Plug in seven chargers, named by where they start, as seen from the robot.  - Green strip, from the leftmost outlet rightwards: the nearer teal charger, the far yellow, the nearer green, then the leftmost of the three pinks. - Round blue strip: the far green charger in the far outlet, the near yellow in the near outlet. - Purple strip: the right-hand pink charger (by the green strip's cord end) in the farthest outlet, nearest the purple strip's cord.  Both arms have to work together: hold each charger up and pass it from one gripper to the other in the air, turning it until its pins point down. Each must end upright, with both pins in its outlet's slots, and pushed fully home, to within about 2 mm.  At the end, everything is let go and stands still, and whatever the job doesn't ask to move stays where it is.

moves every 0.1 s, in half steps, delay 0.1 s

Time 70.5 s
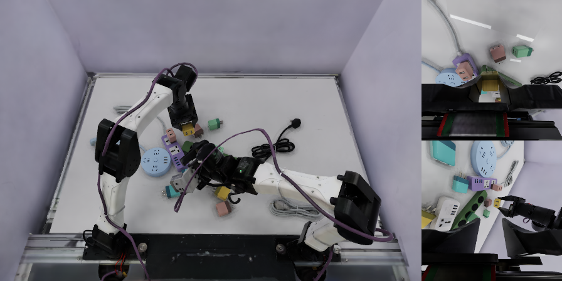C559 R488693353442563551457422546055 L478712391507596526596487525041

L537442418482496478490
L535438426484496478490
L532442433486494479490
L528448431483494480490
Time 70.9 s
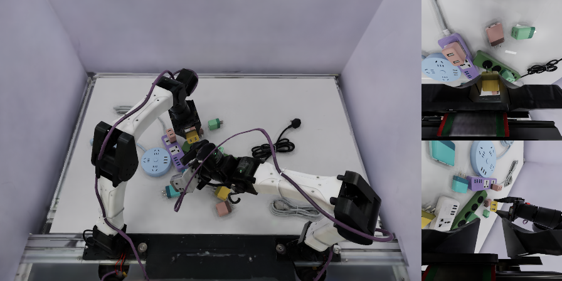C559 R488693353441563551457422546055 L482709381515598516594481528041

L527452433484496483490
L525450441488496485490
L521452450491498487490
L516454454493498487490
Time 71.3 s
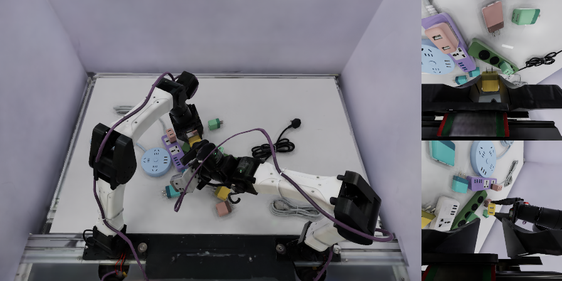C559 R488693353441563551457422546055 L485707375520597510592478531041

L514454458492498489490
L514456458492498489490
L516456459494498490490
L516456459494498490490
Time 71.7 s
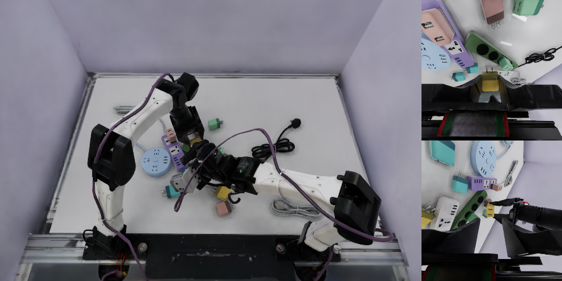C559 R488693353441563551457422546055 L487706372523597506591477533041

L512456463496498491490
L508458471497498492490
L506460474499500493490
L505462476
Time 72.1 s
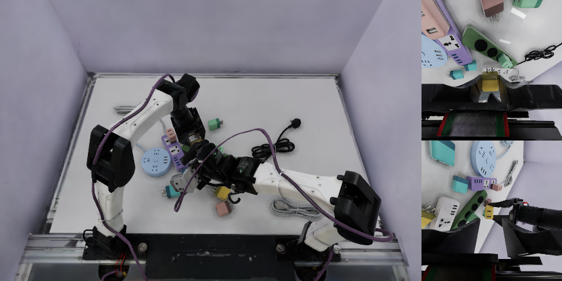C559 R488693353441563551457422546055 L488706370524597505591476534041

L505462478
L505460478
L505464482
L503476486
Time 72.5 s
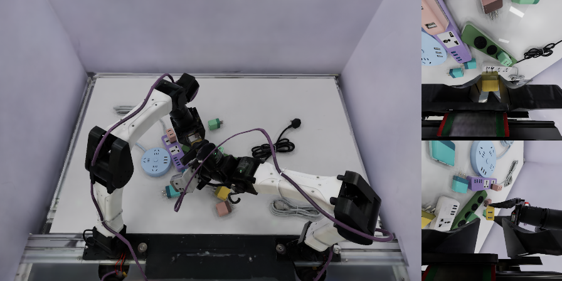C559 R488693353441563551457422546055 L488703369526596505590474534041

L501492494
hold
L501506503
L502506505
